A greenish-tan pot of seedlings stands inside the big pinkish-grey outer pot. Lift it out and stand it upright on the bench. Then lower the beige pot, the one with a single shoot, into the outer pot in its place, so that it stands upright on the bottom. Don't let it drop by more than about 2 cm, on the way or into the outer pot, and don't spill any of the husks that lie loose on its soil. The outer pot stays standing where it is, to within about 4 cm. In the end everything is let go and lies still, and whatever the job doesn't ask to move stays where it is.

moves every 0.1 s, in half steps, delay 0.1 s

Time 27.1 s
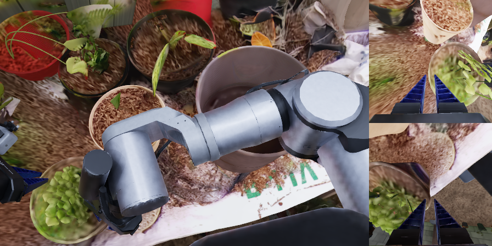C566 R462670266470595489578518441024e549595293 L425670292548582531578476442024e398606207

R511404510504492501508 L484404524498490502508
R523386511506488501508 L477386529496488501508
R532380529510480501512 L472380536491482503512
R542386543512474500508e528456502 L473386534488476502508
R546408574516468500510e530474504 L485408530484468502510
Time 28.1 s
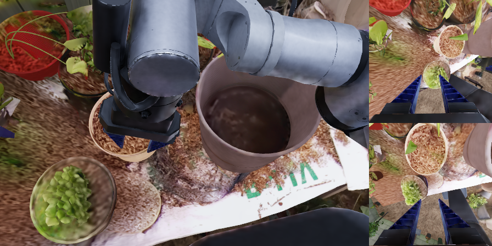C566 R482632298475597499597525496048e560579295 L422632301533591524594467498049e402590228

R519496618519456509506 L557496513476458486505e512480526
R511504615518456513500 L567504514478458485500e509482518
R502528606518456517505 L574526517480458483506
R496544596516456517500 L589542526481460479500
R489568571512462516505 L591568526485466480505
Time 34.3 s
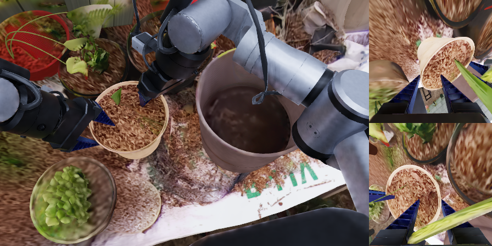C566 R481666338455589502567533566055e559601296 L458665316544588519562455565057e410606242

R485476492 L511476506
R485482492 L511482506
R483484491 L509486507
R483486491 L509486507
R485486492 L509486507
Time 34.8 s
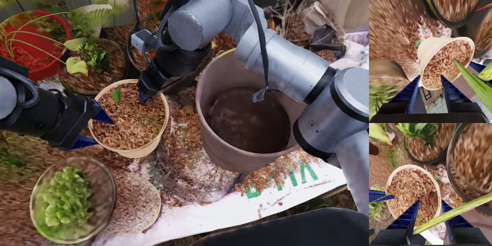C566 R481665338455589502567533566055e559600296 L458664316544588519562455565057e410605242

R485488492 L509488507
R485490492 L509488507
R485490492 L509488507
R485490490 L509490505
R485490490 L509490505
R485490490 L509490505
R485490490 L509490507
R485490490 L509490507
R485490490 L509490505
R485490490 L509490505
R485482490 L509482505
R487474490 L509474507
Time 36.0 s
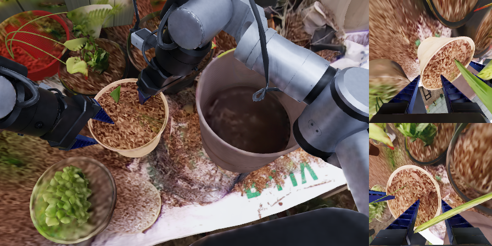C566 R481664338455589502568533566055e558598296 L458663316544588519562455565057e410604242

R487452492 L509452507
R485436492 L507434507
R485412494 L507410507505500497500
R487398494 L509396507507502497500
R491386495499500504500 L509384509509502495500
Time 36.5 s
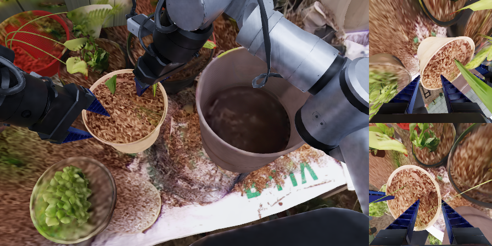C566 R481651338455589501567533566055e558592296 L458650316544588519562455564057e410599243

R495382491 L513382506507502493500
R504380486499502504500 L521382505507502493500
R513382484499504504500 L530382502507504495500
R525386480499504504500 L540386500507508495500
R534390479502506502500 L549390499507508493500
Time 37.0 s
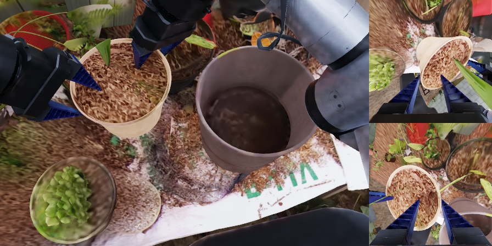C566 R486623337455589503570533563055e559578294 L462622315547586520563451561057e413588246

R551408483502504502500 L568408502505508495500
R567422486501502504500 L584422505505506495500
R582444490 L602444507505506495500
R588458491499498504500 L608458508505504497500e544466529
R594476494 L614474511e548470530
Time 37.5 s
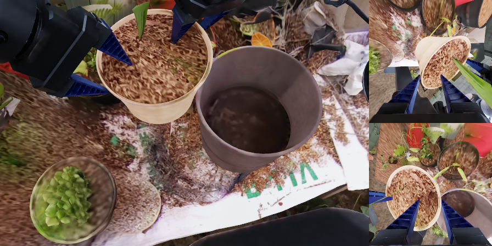C566 R506605336456589506574533559055e574570294 L481603315551584519564448557057e422579254

R594482496 L616482511
R595492498 L618492512
R595496498499498504500 L617496514502504498500
R593506498 L615506513
R593514498e573500473 L613514515500500498500
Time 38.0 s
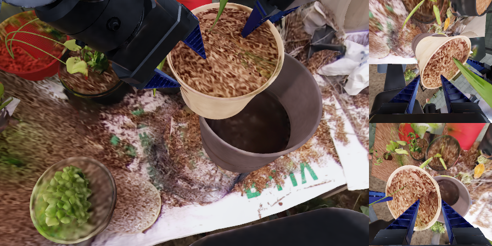C566 R535603337456589507574532559055e594572291 L509602317550585518566449555057e437575262

R579536498e572506468 L601536513497500504500
R569558498498500502500 L591556516497500506500
R537582493 L557580513495500507500
R512596490 L531594511493500509500
R496600487 L515598510491498509500
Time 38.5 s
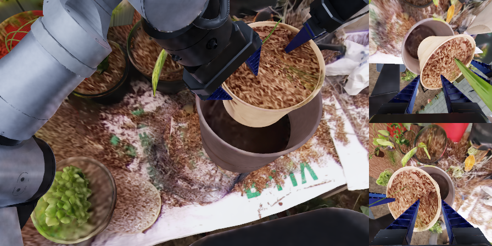C566 R554618339456589508575532558055e611576284 L529618318544589513570457557057e453578269

R496596487497498504500 L513594510493500507500
R492578489 L511578510497500504500
R492564487 L511564508498498502500
R489542490 L509542507
R489530490 L511526508
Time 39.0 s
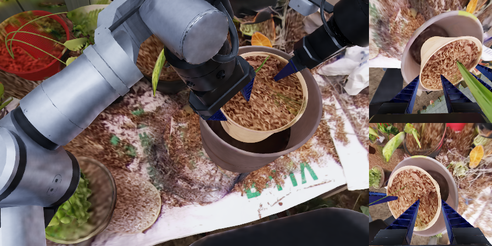C566 R555640339455589508575533557055e617584281 L530640319537593507573466559057e457587271

R489520492 L509518507502500498500
R489520490 L511516506
R491514493 L507510505
R491508495 L505504505
R494504497498498502505 L502500502502498498504e496512499
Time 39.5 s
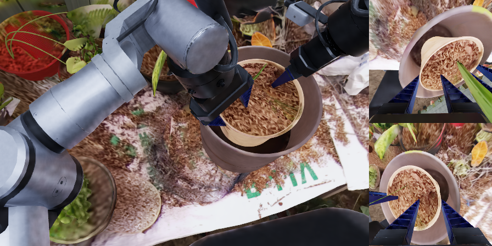C566 R555645339455589508575533558055e618586281 L530645319537593506573467559057e457590271

R496504497498498502505 L500500500e496512499
R498504498
R500506498
R500506498
R500506498
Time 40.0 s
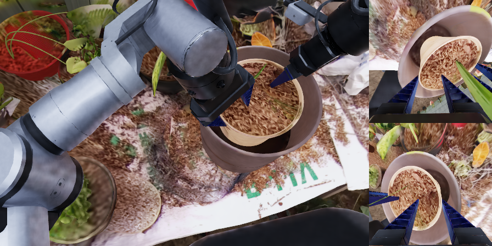C566 R554645339454588507574534558059e617586281 L530645319537592508573466560061e457591271

R500506498
R500506498
R500504498
R500504498
R500506498
R500506498
R500506498
R500506498
R500506498
R504498501 L496494497
R506490501 L494486497
R509474505 L493472495
R513460510 L493460493
R518442513502504500500 L487440490500506498500
R526430514502510500500 L478424487500510500500
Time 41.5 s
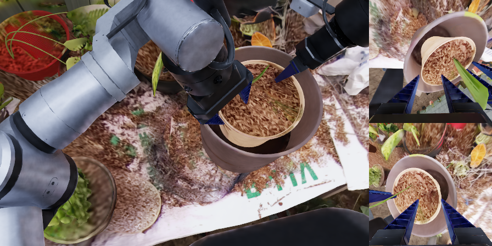C566 R557638339454589506574535558060e616583282 L528638317538592507574466559060e455588271

R537434520502514500500 L469430489500512500500
R543446521500514500500 L465444489500512498500
R534464513500512498500 L471464492500508498500
R523476510502508498500 L483476493502506500500
R514490504 L495488495
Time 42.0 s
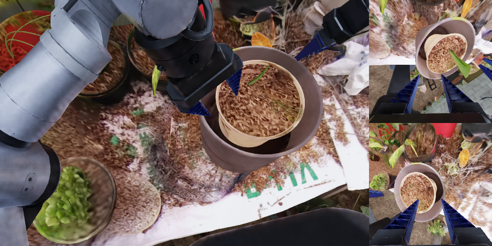C566 R563626342455588510579535551060e616579281 L521626315538592504578466553060e452582270

R510496503 L498492498
R508500503 L500494498
R506500503 L500496498
R506500503 L500496498
R506500501 L500496498
R504498501 L500496498
hold
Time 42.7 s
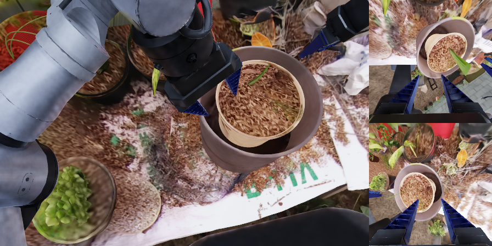C566 R565625343455589511579534550060e616579281 L520625314538592504578466552060e451581269

hold
hold
hold
hold
hold
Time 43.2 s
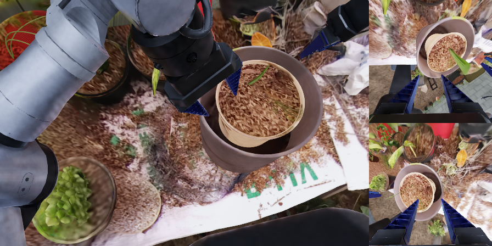C566 R565625343455589511580534550060e616579281 L520625314538592504578466552060e452581269

hold
hold
hold
hold
hold
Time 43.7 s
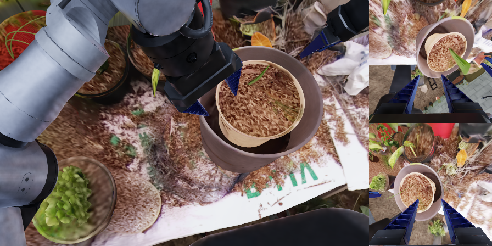C566 R565625343455589511580534550060e616579281 L520625314538592504578466552060e451581269

hold
hold
hold
hold
hold
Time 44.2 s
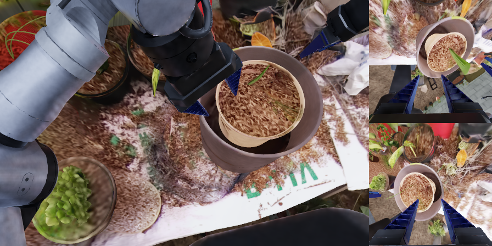C566 R565625343455589511580534550060e616579281 L520625314538592504578466552060e451581269

done
